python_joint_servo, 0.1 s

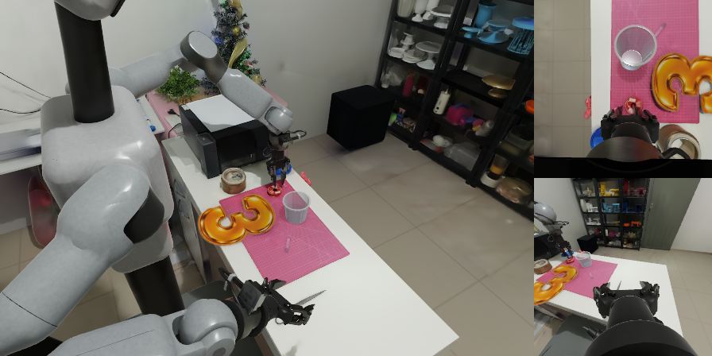R joints 43 -61 -106 138 40 -19 -18, 297 -322 188, 78 25 -58, 31 -95 1, 89. L joints -34 -64 108 -68 -47 20 45, 544 205 41, -1 -9 -100, -100 0 0, 34. Camera 20 -681 926, 36 68 -64, 88 -47 0
right.servo_j([0.757, -1.058, -1.858, 2.414, 0.696, -0.331, -0.318])
right.gripper.move(0.089)
left.servo_j([-0.599, -1.114, 1.888, -1.182, -0.826, 0.344, 0.785])
left.gripper.move(0.034)

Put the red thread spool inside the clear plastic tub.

left.servo_j([-0.586, -1.117, 1.885, -1.171, -0.828, 0.341, 0.780])
left.gripper.move(0.033)
